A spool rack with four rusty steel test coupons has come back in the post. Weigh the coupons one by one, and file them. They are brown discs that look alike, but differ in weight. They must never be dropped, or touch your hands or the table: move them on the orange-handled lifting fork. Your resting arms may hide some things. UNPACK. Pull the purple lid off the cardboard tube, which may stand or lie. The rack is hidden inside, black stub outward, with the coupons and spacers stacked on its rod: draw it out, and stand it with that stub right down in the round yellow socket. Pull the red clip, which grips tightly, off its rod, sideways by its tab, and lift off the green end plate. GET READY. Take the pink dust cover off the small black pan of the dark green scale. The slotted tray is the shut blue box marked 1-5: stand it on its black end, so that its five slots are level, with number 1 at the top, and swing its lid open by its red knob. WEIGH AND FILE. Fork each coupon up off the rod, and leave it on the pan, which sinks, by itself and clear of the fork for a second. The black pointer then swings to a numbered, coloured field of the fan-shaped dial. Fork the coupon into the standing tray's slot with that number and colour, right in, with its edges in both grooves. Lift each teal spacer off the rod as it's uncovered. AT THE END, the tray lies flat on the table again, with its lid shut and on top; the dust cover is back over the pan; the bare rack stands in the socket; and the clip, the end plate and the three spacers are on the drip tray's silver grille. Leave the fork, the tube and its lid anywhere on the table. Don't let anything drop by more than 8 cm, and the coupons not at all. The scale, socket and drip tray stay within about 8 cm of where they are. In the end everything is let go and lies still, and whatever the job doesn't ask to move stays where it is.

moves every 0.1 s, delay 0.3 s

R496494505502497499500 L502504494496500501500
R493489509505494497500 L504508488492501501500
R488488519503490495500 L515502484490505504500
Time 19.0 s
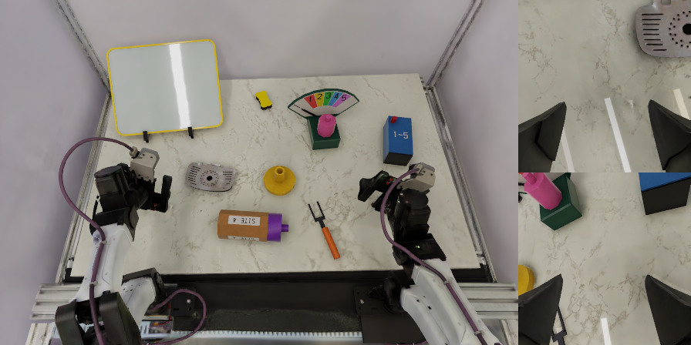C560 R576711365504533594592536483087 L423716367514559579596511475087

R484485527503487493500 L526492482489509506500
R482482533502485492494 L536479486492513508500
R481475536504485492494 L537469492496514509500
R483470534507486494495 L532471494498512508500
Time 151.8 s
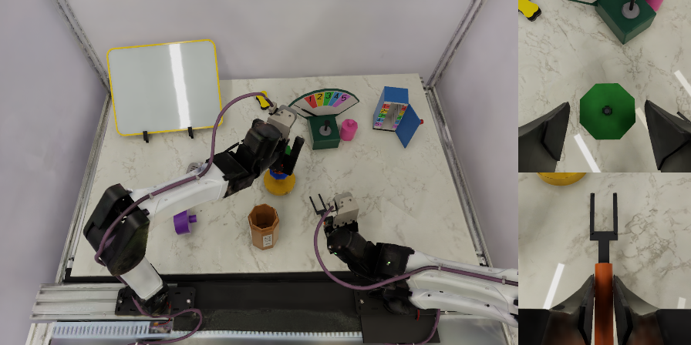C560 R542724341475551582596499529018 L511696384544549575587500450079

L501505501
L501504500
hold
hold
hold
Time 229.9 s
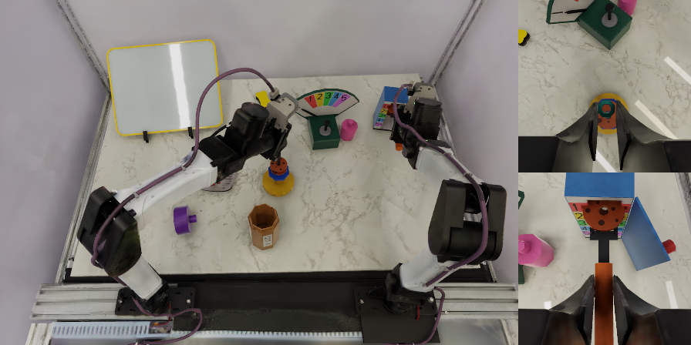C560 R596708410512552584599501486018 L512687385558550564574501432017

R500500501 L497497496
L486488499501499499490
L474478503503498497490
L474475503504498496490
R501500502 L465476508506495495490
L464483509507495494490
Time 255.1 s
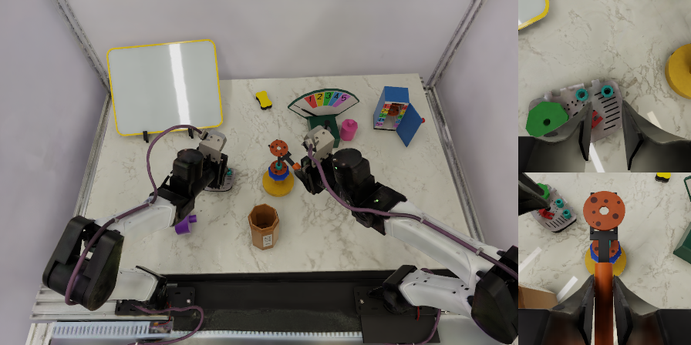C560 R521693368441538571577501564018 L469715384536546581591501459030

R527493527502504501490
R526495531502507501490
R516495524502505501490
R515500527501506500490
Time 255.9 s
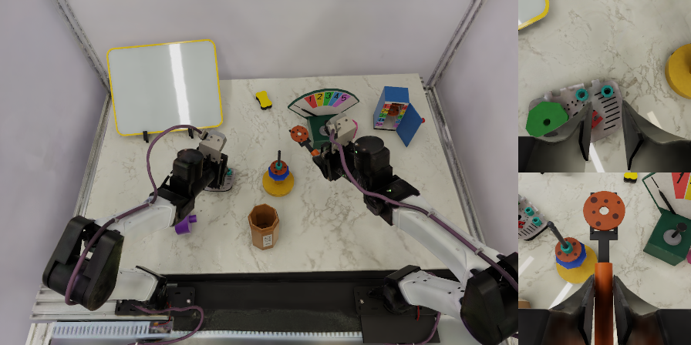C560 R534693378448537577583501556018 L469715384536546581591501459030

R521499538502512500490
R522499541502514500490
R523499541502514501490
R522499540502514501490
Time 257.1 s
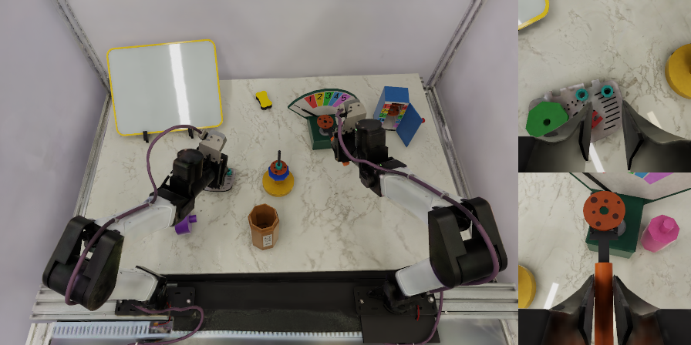C560 R551709399475547584596499529018 L469715384536546581591501459030

R502498514501503502490
R502500513500503502490
R502499513
R502496512
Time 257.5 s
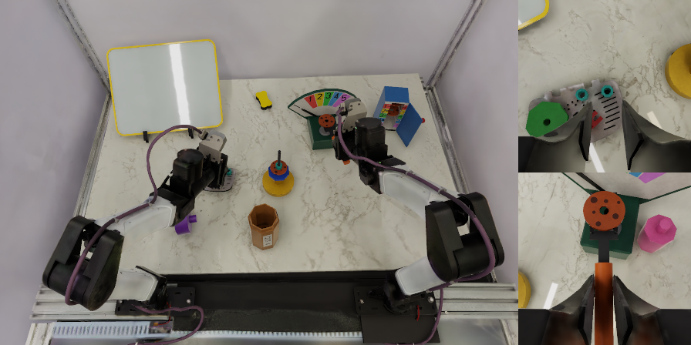C560 R552710400476548584596499528018 L469715384536546581591501459030

R502492512502502502490
R502491512502502502490
R502490512502502502490
R502491512502502502490
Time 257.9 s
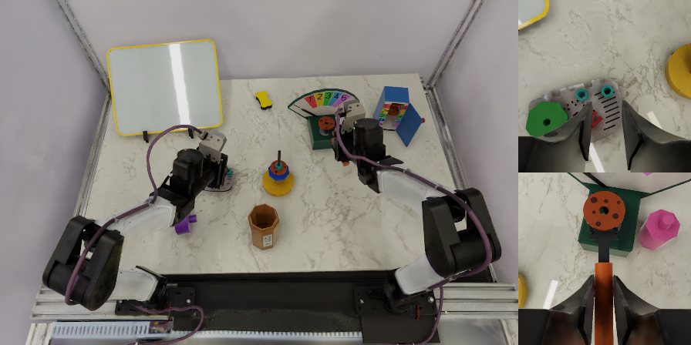C560 R552713401476550584596500528018 L469715384536546581591501459030

R501492510
R500496506
hold
hold
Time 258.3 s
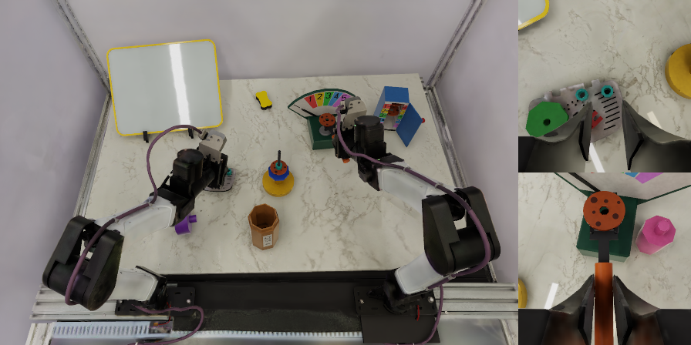C560 R552711403477548585596500526018 L469715384536546581591501459030

hold
hold
hold
R500504499 L499503496499501501500
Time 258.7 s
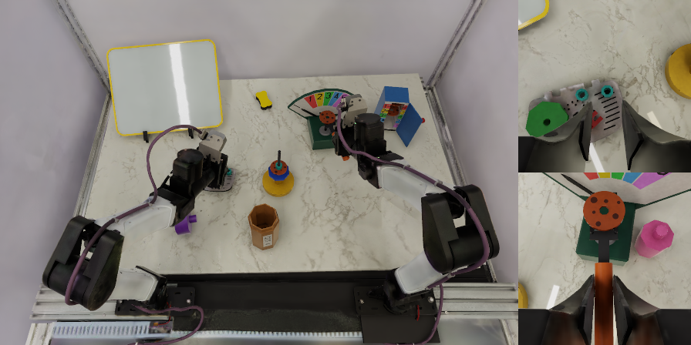C560 R552710404477548585597501526018 L469715383536546581591501459030

R500508499498500499490 L499506491497502501500
R500513499497500499490 L496503481496503502500
R500516499496500499490 L494500471495504502500
R500517499496500499490 L493492463496504502500
R500515499496500499490 L495486459497505502500
R500514499496500499490 L498486457496505502500
R501514498496500499490 L499490454494504503500
R501511498497500499490 L508488459495504503500
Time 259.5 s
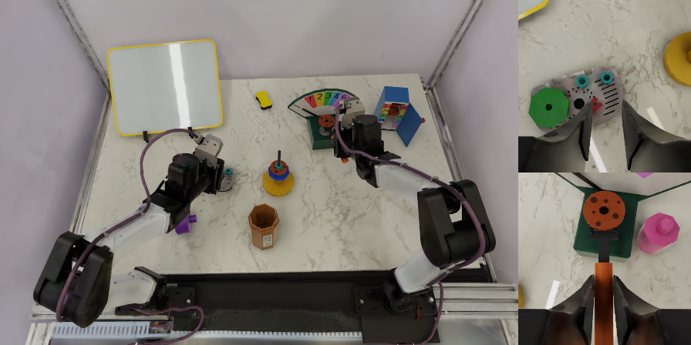C560 R552714404477551583597501526018 L467713378536547581591501458030

R501509497 L514485465497503502500
R501506497 L517482474498502500500
R501505497 L524477485500503499505
R501506496 L531471494502504497505
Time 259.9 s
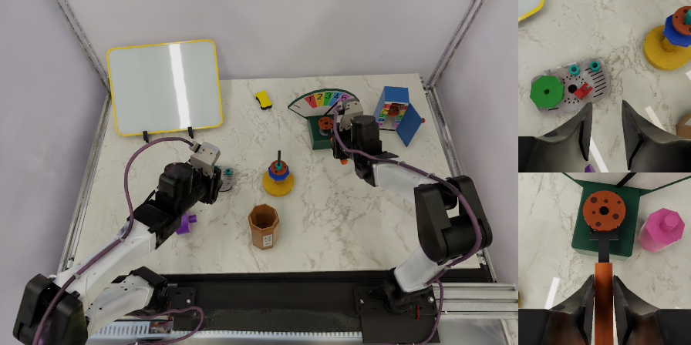C560 R552717404478553582597501526018 L469705367541545579588502453030

R501506496 L538469497504506496500
R501506497 L529478499502504497500
R501506497 L531483504502504497500
R501506496 L535482510502504497500
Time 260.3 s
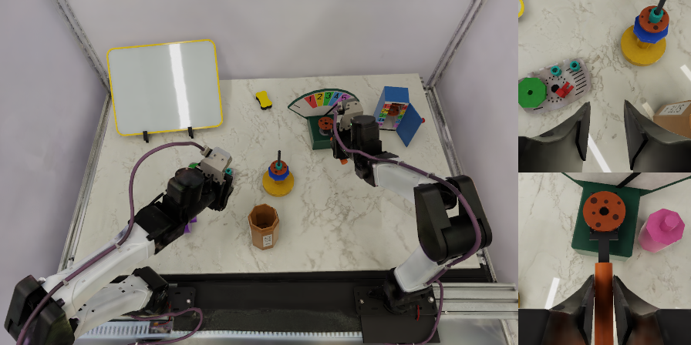C560 R552717404478553582597501526018 L477700362546545576585502448034

R501505497 L535482511502505496500
R501504497 L539482515503506496500
R501504497 L540483519504506495500
R501504497 L545486525504507495500
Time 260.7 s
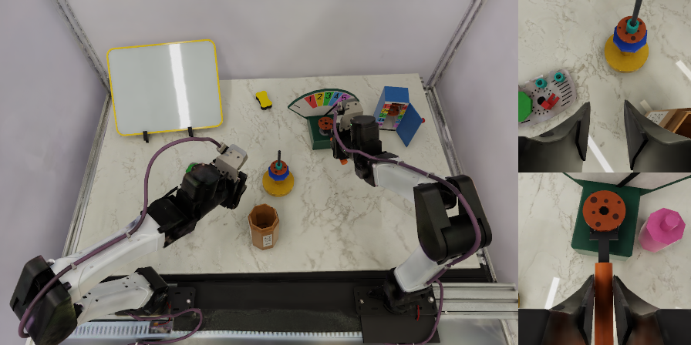C560 R552717404478553582597501526018 L487700363550548572582502442035

R501504497 L548489528503509496500
R501504497 L547490530504510496500
R501504497 L543489530504510495500
R501504497 L534487523505509495500
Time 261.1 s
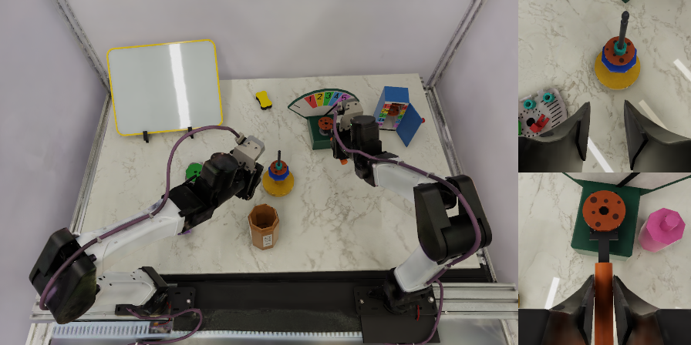C560 R552717404478553582597501526018 L495701368551548571580502441035

R501504497 L526488521505507495500
R501504497 L520488520505505496500
R501502498 L519488521505504496500
L518490519504503496500
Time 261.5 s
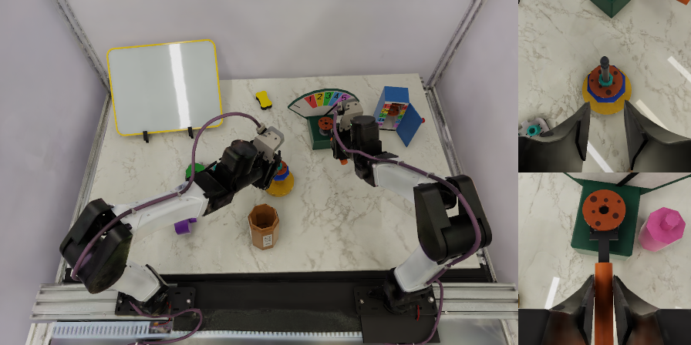C560 R552718404478553582597501526018 L506704376557548567576501435035

L515489515504503496500
L511490511504503497500
L509491508503503497500
L507492506503502498500
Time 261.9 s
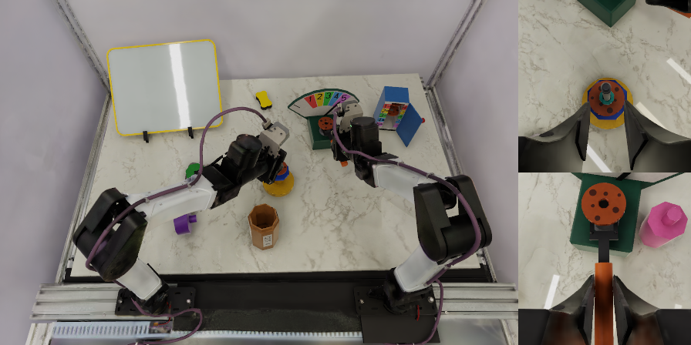C560 R552719403478554581597501525018 L509705380558548566575501434035

L507495506502502498500
L506496505502502499500
L506496505502502499500
L505494504502502498500
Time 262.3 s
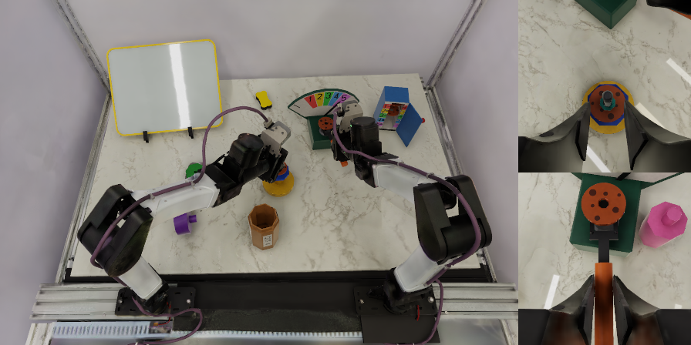C560 R552719403478554581597501525018 L509707382558547566575501434035

L505492504502502498500
L505491504502502498500
L505492503502502498500
L505492503502502498500
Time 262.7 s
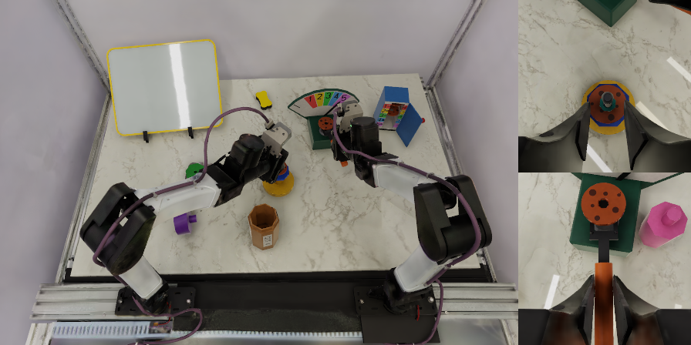C560 R552719403478554581597501525018 L510708382558548566575501434035

L505492503502502498500
L504493503
L504494503
L502496502
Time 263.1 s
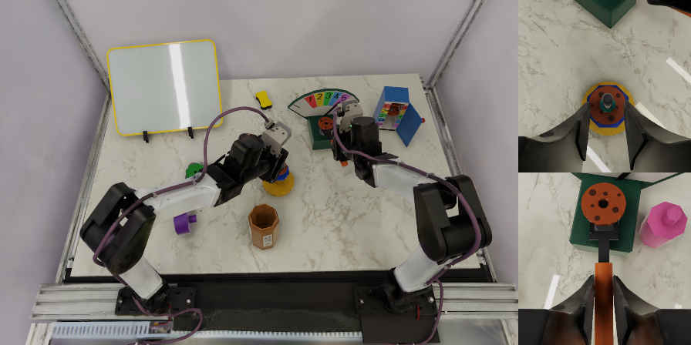C560 R552719403478554581597501525018 L510708382559547566574501433035

hold
hold
hold
hold
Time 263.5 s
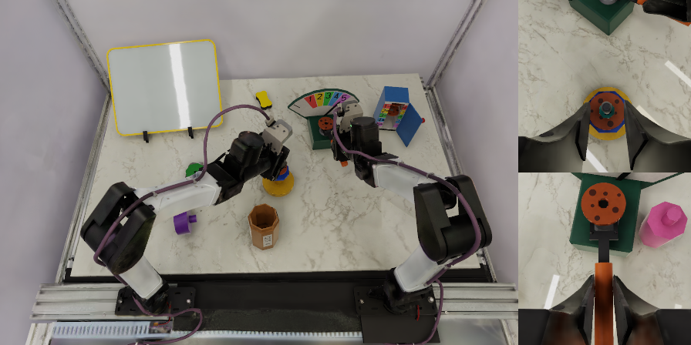C560 R552719403478554581597501525018 L511706383560545565573501432035

R499499503 L500505499499499501500
R499500504 L500508500
R499500504 L500508500499499502500
R499499504 L499509500498499502500
R499499504 L499509499
R499499504 L499508499498499502500
R499499504 L499510499
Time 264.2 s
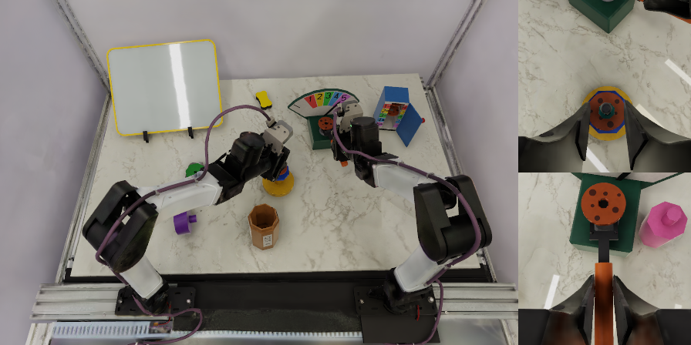C560 R552719403478554581597501525018 L511708383560547565573501432035

R499499504 L499511499498499502500
R499499504 L499510499
R499497504 L499507499
R499495504 L499504499
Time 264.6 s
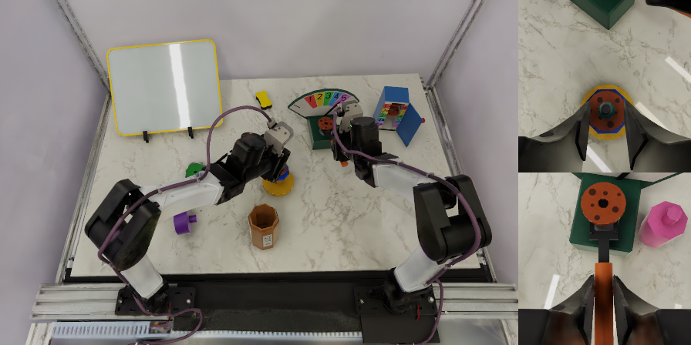C560 R552719403478555581597501525018 L511709383559548564573501432035

R499496503 L499503499
R499498502 L499503499
L499503499
L499503499
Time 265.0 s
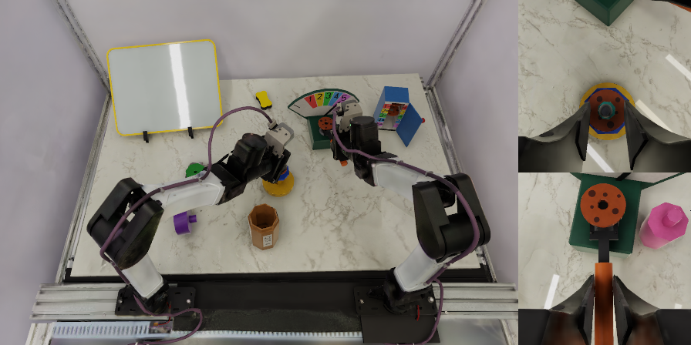C560 R552719404478554581597501525018 L511711383559549564573501432035

L499503499
L499503499
L499503498
L499503498
L499502499
L499502499
L499502499
L499502499
L499502499
L499502499
L499502498
L499502498
L499502499
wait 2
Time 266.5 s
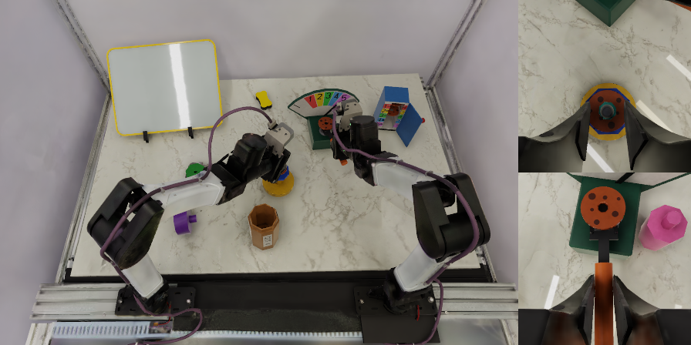C560 R552719404478554581597501525018 L511711383559549564574501432035

hold
R500497500 L500500500500501500465
R500495500501500500490 L500500500500500500465
R500489500502500500490 L500500499500500500477
R500485499504500501490 L501500499500500500483
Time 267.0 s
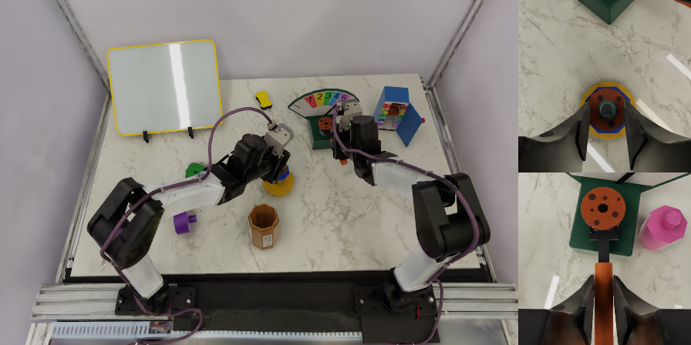C560 R552719404478554581597501525018 L511711383558550564574501432023

R500479500505500501490 L497500496498500502483
R500473499507500501490 L493500493496500504483
R501468496506500501490 L493492494496500504490
R502467493505500501490 L494484494496500504490
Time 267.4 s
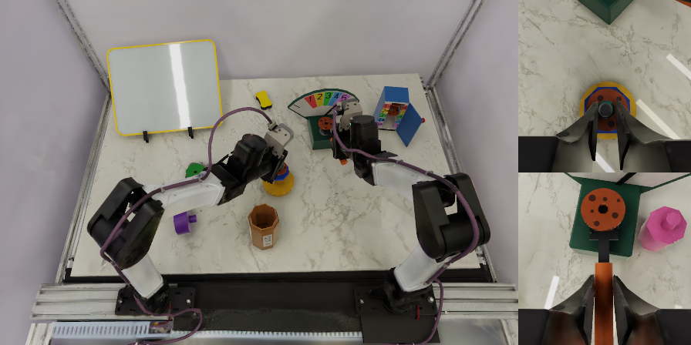C560 R552718405478554581597501525018 L511712383559550564573501432018

R517468491504503501490 L495477494496500503490
R530469491504505501490 L496472495497500502490
R532474492503506501490 L496471496
R538484491502507501490 L496468496
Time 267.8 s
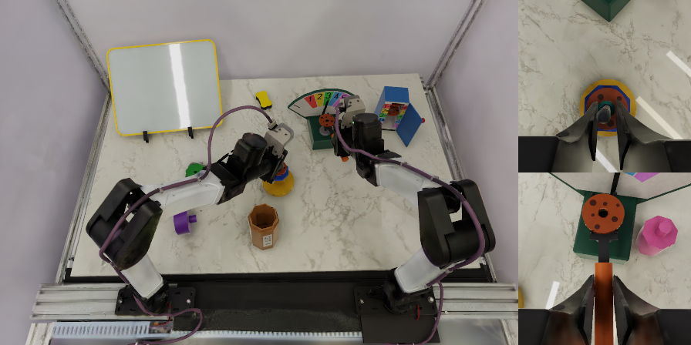C560 R552712404478550584597501525018 L510711382558552563573501432018

R537495487500506500490 L497468496
R536503485499506500490 L497469496
R540511483498507499490 L498467497
R540514483499507499490 L498465497
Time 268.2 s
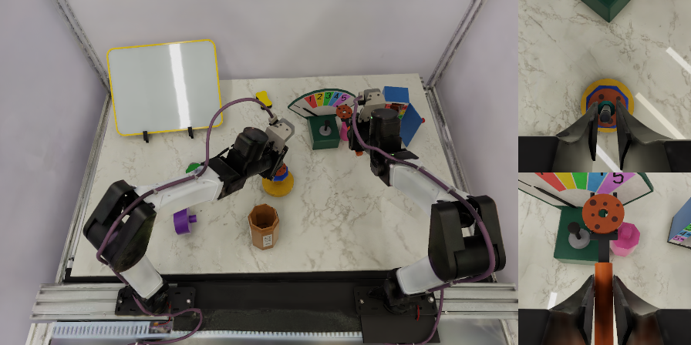C560 R564704405485545588599501516018 L510706382557554562573501432018

R536514485499506499490 L498466497
R536514488501507499490 L498464498
R535512492504507499490 L498463498
R532511494505507499490 L498461499
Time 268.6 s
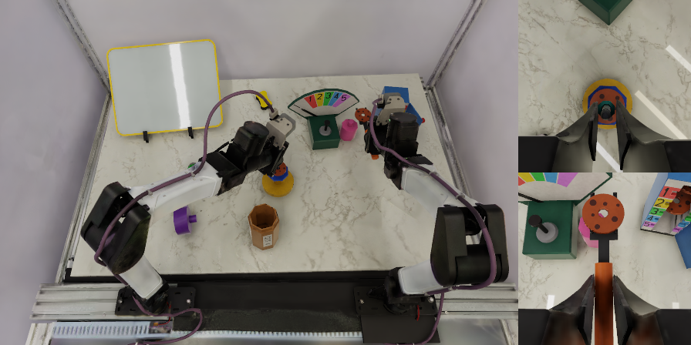C560 R578708401495548587600501505018 L510702382556555561573501432018

R531519495505508500490 L500457500504500497490
R528526496504509500490 L501454501505500496490
R524531497503509500490 L502454502506500495490
R515536496498507500490 L503458504506500495490
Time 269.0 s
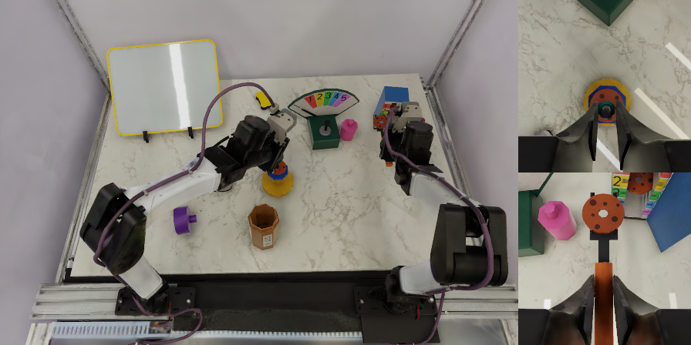C560 R588712400503547588600501496018 L510699382556557561573501432018

R508533498497505501490 L503464504506500495490
R503528499496503501490 L502472503505500496490
R501526497496503501490 L502476503504500497490
R501522496496503501490 L502476503504500496490
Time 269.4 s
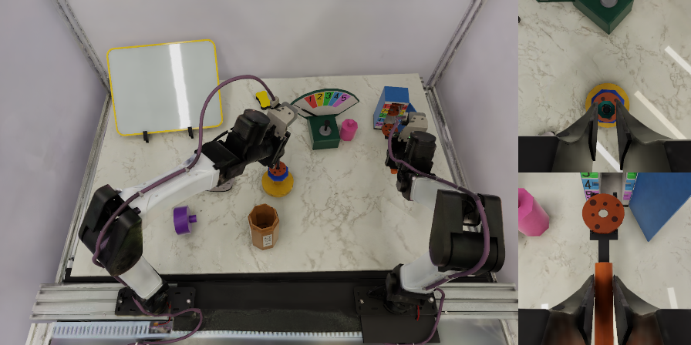C560 R594722399509548587599500490018 L511694383557555562573501432018

R501513500498502501490 L502476503504500496490
R502507504 L502476503504500496490
R502502507 L502476502504500497490
R502497511 L503476502504500497490
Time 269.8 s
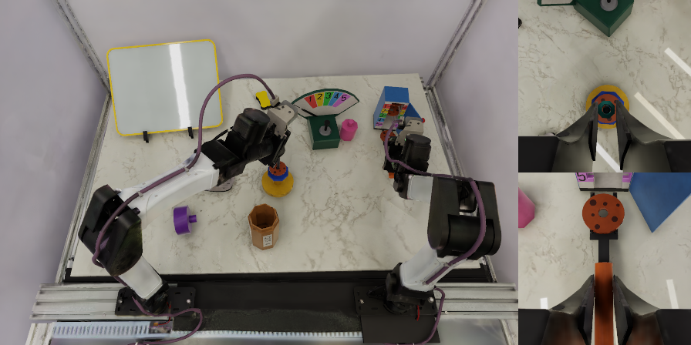C560 R595729399510553584599500488018 L511693383557554562573501432018

R502493513503501501490 L502478502504500497490
R501493510503501501490 L500484501503500498490
R500494506 L498492499
R500496504 L498497499
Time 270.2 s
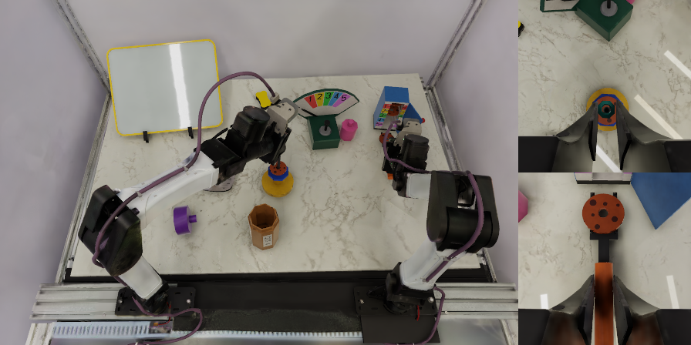C560 R595732400510555583599500488018 L512690384558552563574501432018

R500496504
R500496504 L499503500
R500496504 L500503500
R500496503 L500502500
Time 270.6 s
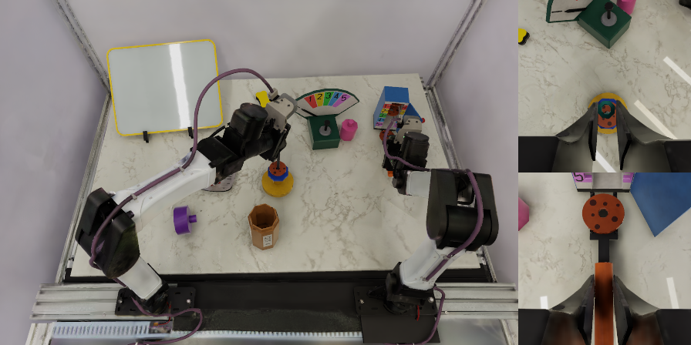C560 R596731402510554584599500488018 L512687384559550564574501432018

R500497503 L500502500
R500498503 L500502500
R501499502
R501500502
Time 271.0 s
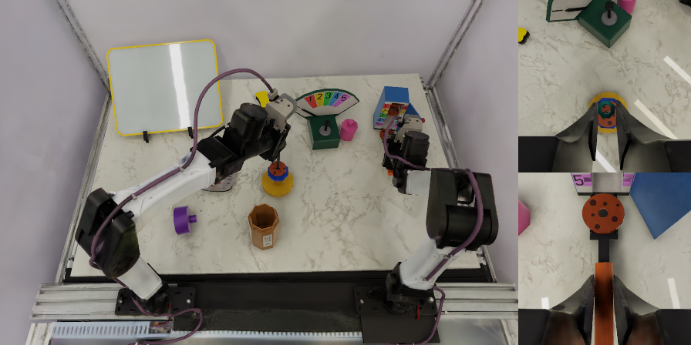C560 R596731403510553584599501487018 L511687384558550564574501432018

hold
R500500501
R501500501
hold
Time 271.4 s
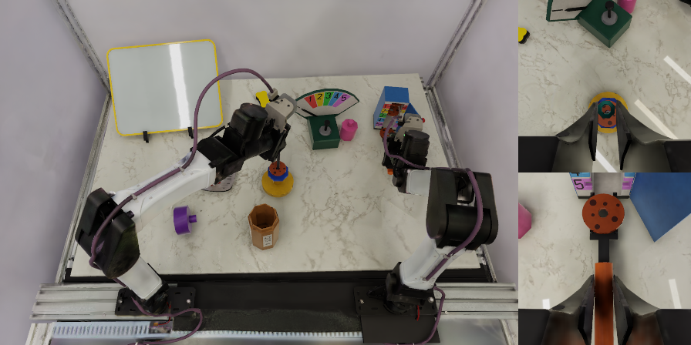C560 R596730403510553584599501487018 L511687384558550564574501432018

hold
hold
hold
hold
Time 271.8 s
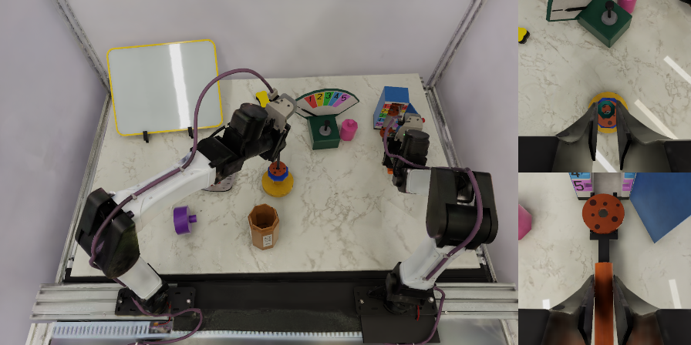C560 R596730404511553584599501487018 L511687384558550564574501432018

R501500500
R503500500500501500490
R503500500
R503500500
R503500500
R502500500
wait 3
R501499503 L500499497500502500490
R502499506 L500498494499504500490
R502499509 L489489491501508499490
R502500509 L477480489503512498490
R501501505 L479480488503512497490
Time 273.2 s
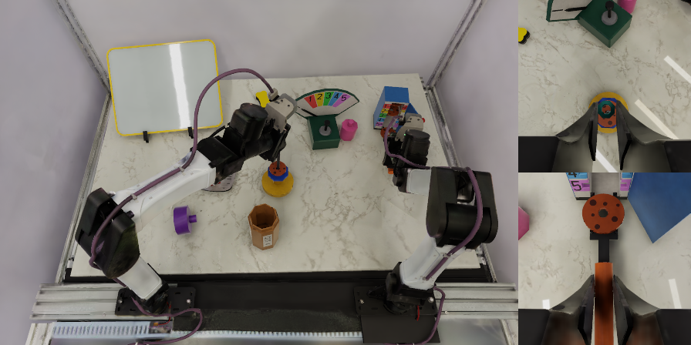C560 R596730404511553584599501486018 L511687384558550564574501432018

R500502501 L469489491504510497490
R500503498 L466505492503510498490
R499504498 L463519493502510499490
R499504498 L464524497502509499490
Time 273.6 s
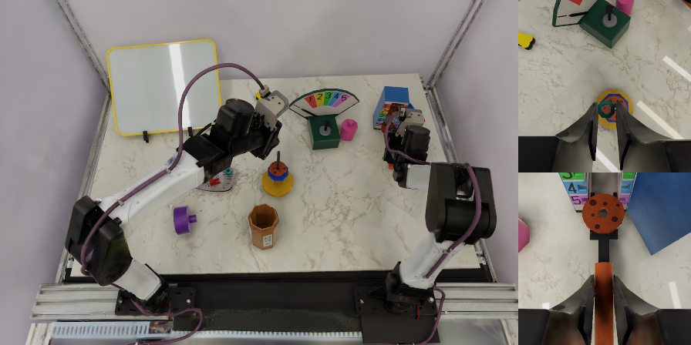C560 R597729407511551585599501486018 L506681383563546562569503428018

R499504498 L471522497504510497490
R499503499 L476524495505511497490
R499502499 L485517495505509497490
R499502499 L487518496505509497490
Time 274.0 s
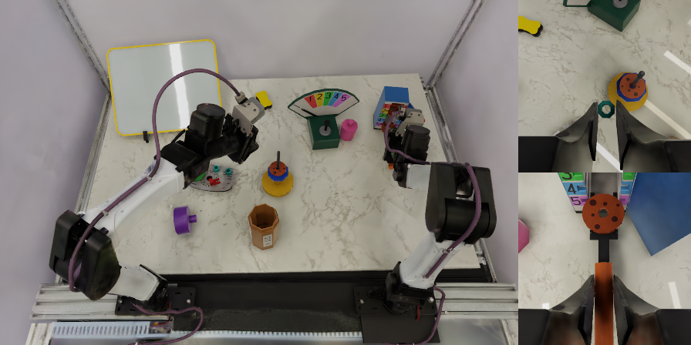C560 R597730407511551585599501486018 L493687383565548560566503425018

L488519497506509497490
R499501500 L482527497506509497490
L485523497504508498490
L488523497504508498490
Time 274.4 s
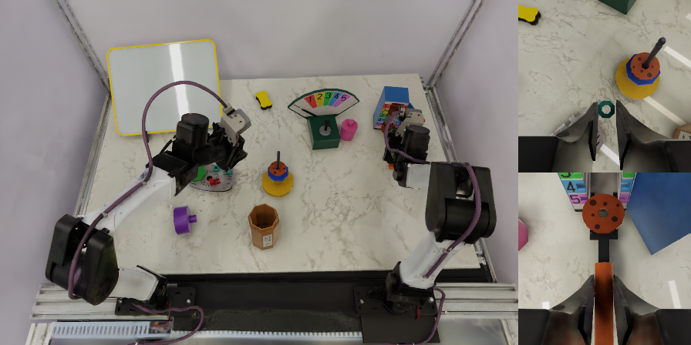C560 R597730407511552584599501486018 L485697382568546557562505422018

L490525498504509498490
R500499501 L486537498503508499490
R501499502501500500490 L487537497501507499490
L489539496499505499490
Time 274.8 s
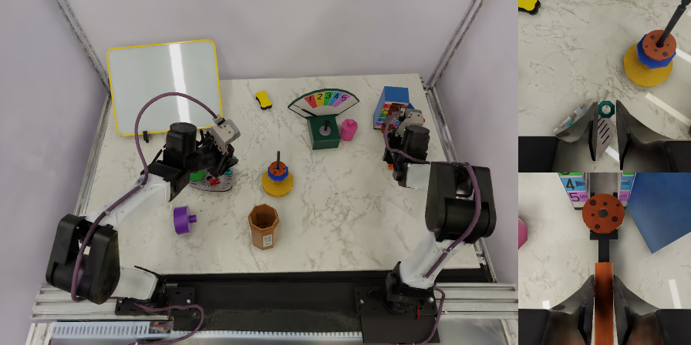C560 R597730407511553584599501486018 L480703383569545556560507420018

L491536497499504498490
L491537497498503498490
R500498502 L493530496497502498490
R500498502 L497526494497503498490
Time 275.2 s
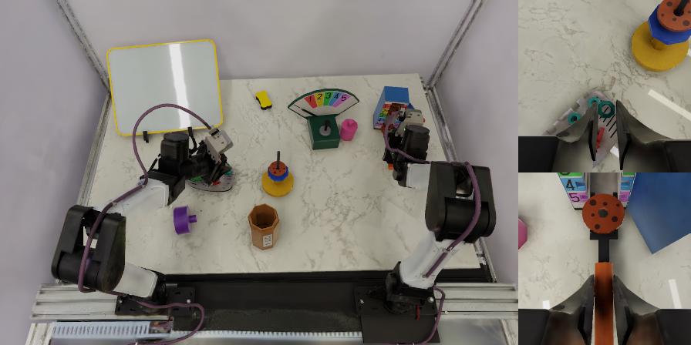C560 R597731407511553584599501486018 L474715383570546554558508419018

R500498502 L501521493498503498490
R500498502 L502523491497503498490
R500498502 L501522490496503498490
R500498503 L501519490496503498490
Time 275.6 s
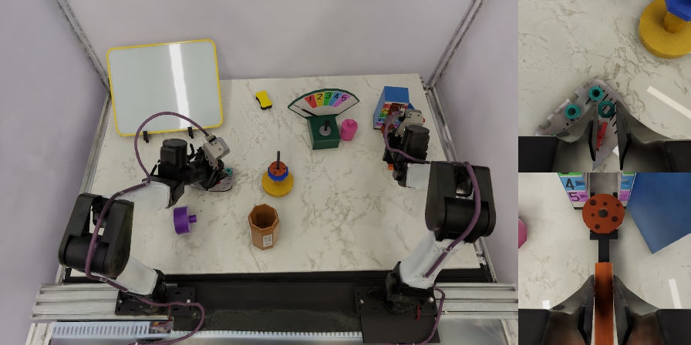C560 R597731407511553584599501486018 L472723383569548554559506419018

R500499502 L501515490497503498490
R500499502 L501516489496503498490
L500516489496503498490
L501513490496503498490
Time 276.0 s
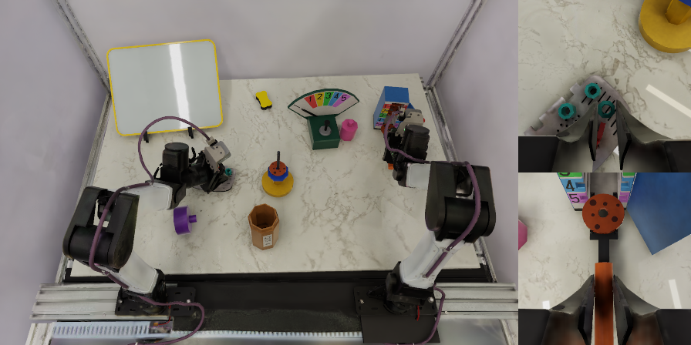C560 R597730408511553584599501486018 L472727383569549553558505419018

R500500501 L501511490497502498490
L501508490497502498490
R500500502 L501508490497502498490
L501508491497502498490
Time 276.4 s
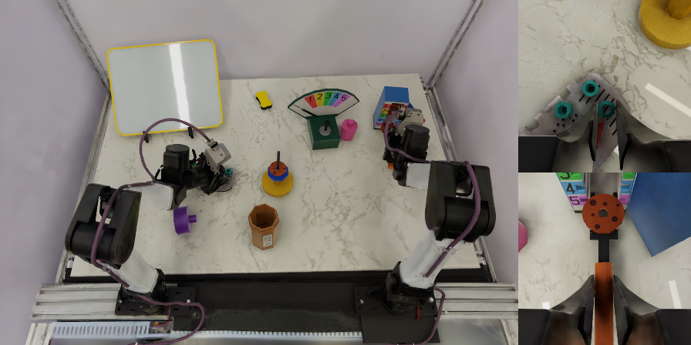C560 R597730408511552585599501486018 L472729383569550552558505419018

L501508491497502498490
R500501503 L501507492497502498490
R501501506500500500490 L501505494497502498490
R501501506 L501502497
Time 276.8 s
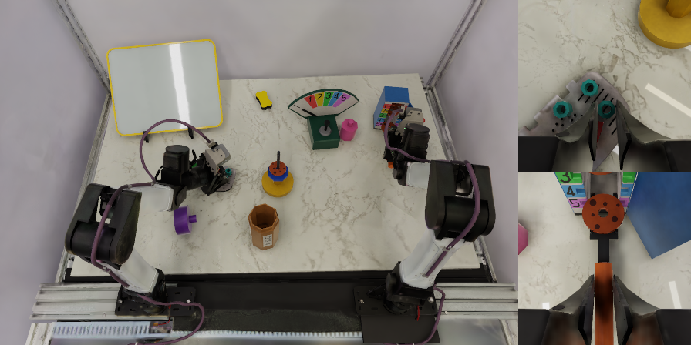C560 R597730409511552585599501486018 L472730382570550552558504419018

R500502503
hold
hold
hold
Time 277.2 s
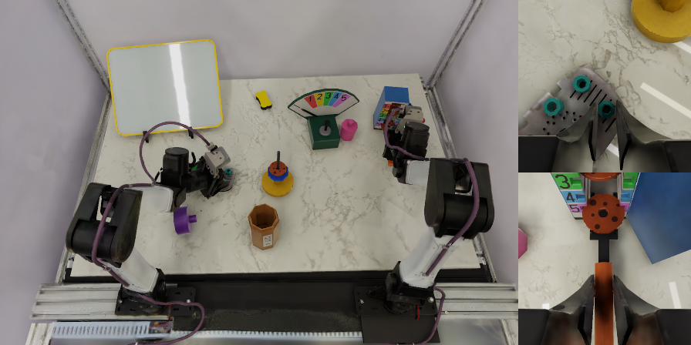C560 R597730410511552585599501486018 L472731380571550550556502417018

hold
L499500500500499500514
R500501500 L499500500500499500513
L499500500500499500512
R501500501
